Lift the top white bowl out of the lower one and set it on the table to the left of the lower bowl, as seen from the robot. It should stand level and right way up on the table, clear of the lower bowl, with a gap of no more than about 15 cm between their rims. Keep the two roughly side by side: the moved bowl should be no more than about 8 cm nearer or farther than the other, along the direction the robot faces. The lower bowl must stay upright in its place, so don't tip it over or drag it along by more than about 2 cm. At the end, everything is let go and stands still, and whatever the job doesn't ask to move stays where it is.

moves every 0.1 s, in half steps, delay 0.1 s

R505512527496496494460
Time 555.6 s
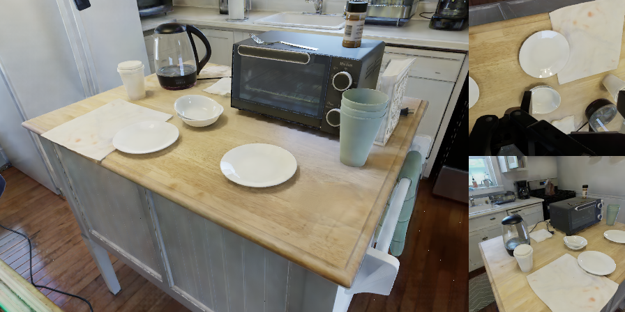C533 R431511392495593537428471563088e355452278

R511524553489492488460
R518534576485490482460
R526542590482488479460
R531542593480488478470
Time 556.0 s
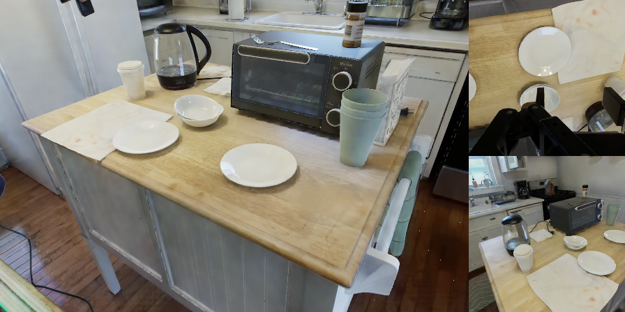C533 R431516400499594533424478561054e358448284

R534538597479488480480
R536536597481490481490
R536536597482490479500
R536538597482490479500
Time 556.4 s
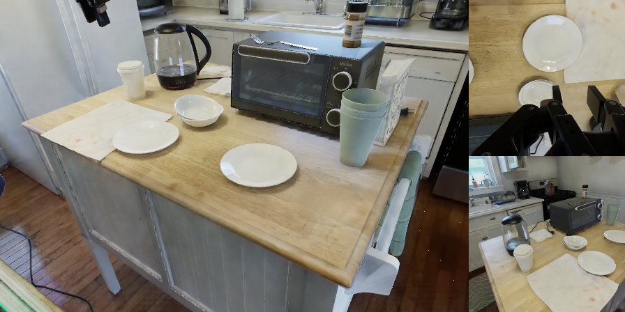C533 R434523413507597525418491557034e365441297

R534540597482490479500
R534542597482490479500
R536542595482490479500
R536546595482490479500
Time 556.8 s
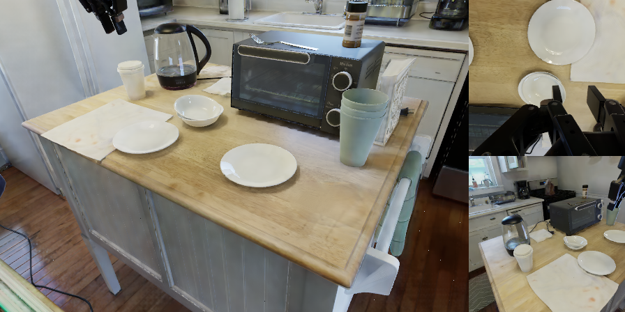C533 R437530425516597517414505551034e372437311

R539548594484490479500
R541550593484490479500
R542552591484490479500
R543554589485490478500
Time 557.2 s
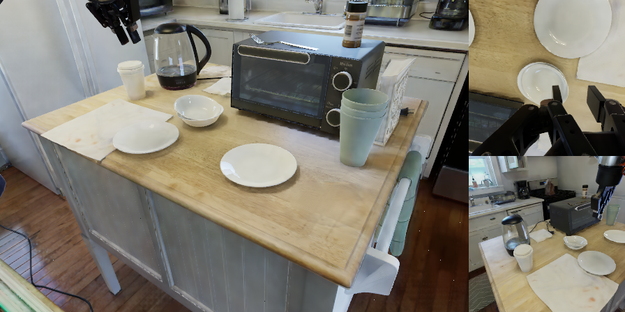C533 R440538436525596509412518544034e380437326

R540556590486492478500
R540562586486492480500
R540566584486490480500
R539568582486490480500
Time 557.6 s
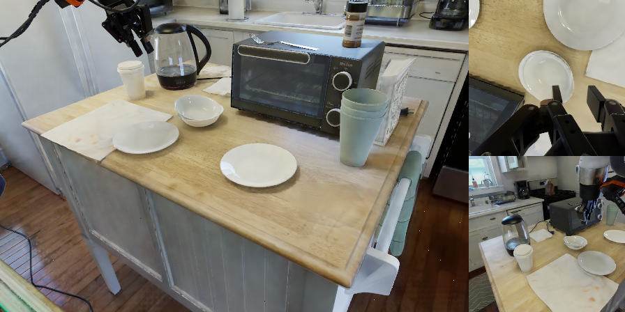C533 R444548447535594503412531536034e388439340

R537572575486490480500
R535574570484490479500
R532570560486492480500
R526550545489496483500
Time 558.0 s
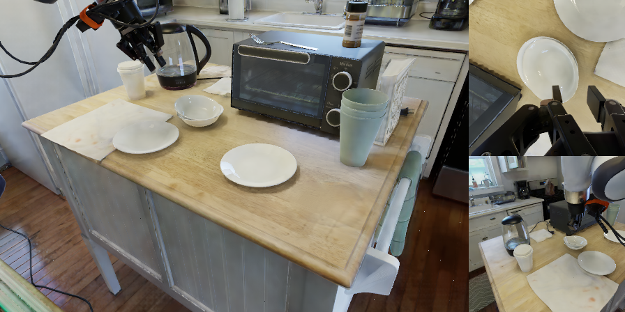C533 R447560455543590499413541528034e394445353

R526542535492498487500
R526534524495500490500
R526530517497502490500
R524526515496502492500
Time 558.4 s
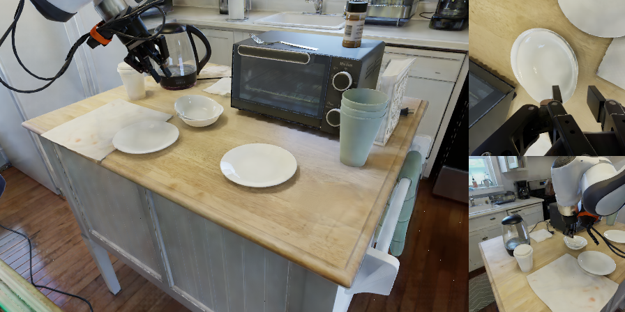C533 R449568459546589497414545524034e398449360

R521522514498502493500
R519516513498502493500
R517514512500500494500
R517512512500500494500
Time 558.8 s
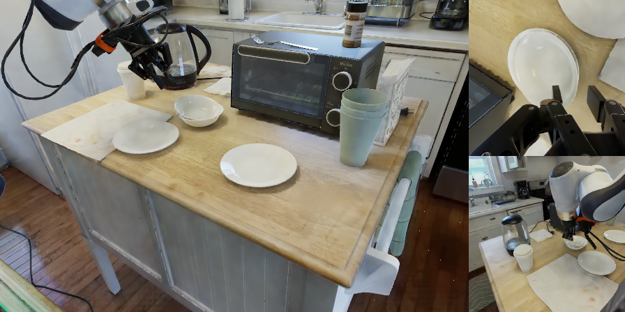C533 R450572459547588495415547524034e399451363

R516512514500500494500
R516512514500500494500
R514506514
R514502514
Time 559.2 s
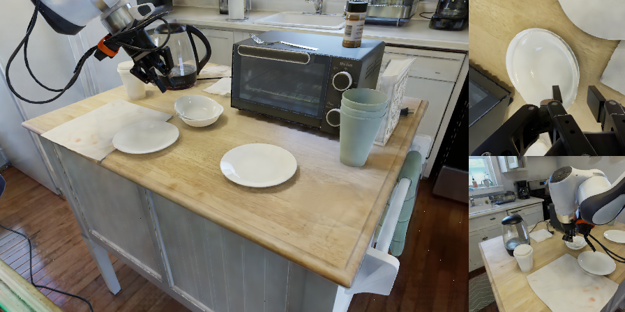C533 R451574459548588495415547523034e400452364

R512496513
R513494511
R511494510
R511494510
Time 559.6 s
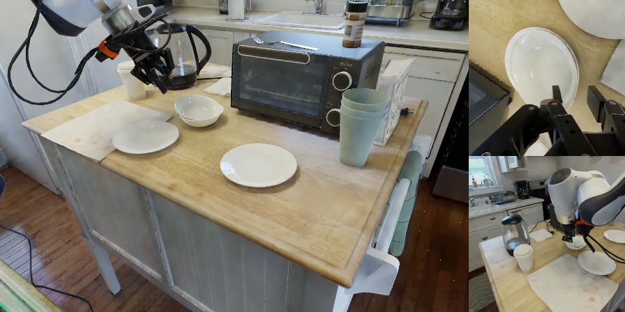C533 R451574460548588495415548523034e400453365

R510496508
R506498506
R503500503
hold
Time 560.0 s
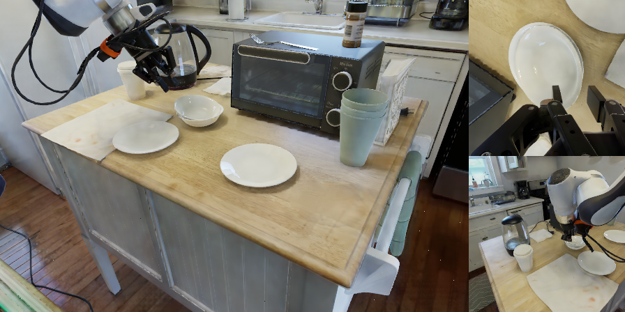C533 R452574461549587495416549523034e400453365

hold
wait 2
R500522500
R497540501502500501500
R497550501
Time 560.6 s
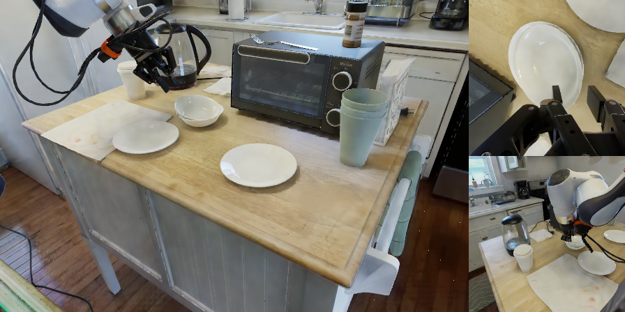C533 R453575461550587495416550524034e401454366

R503550503
R507544505
R511534506
R510526508
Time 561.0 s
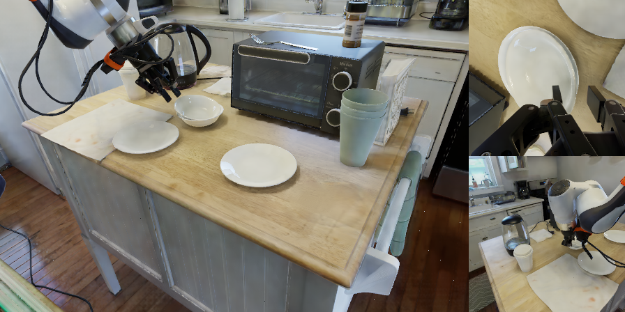C533 R453583460550587495416549524034e402456369

R508520507
R506518506
R506518506
R506518506
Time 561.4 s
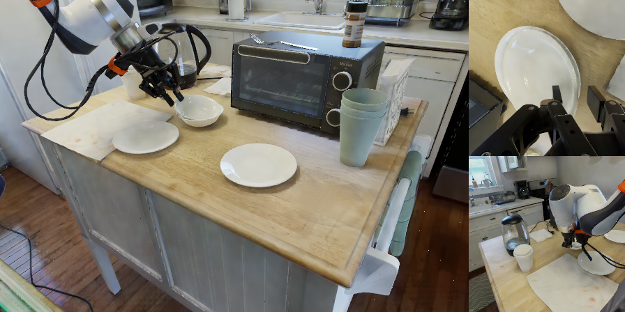C533 R455585460550587495416550524034e403458371

R506516506
R504512506504500501467
R502508507504500501467
R500504506504500501470
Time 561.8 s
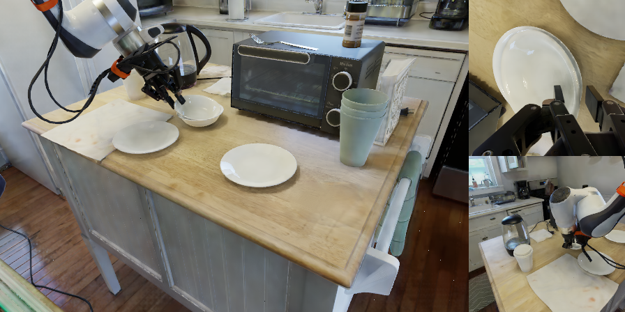C533 R456587460550587495417550524020e404459371

R498502506503498503480
R498502506501498503491
R497502503
R497502501
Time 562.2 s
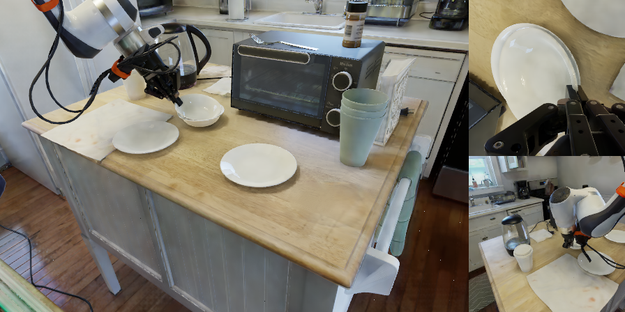C533 R456587461550587495417549524004e404459372

hold
hold
hold
hold
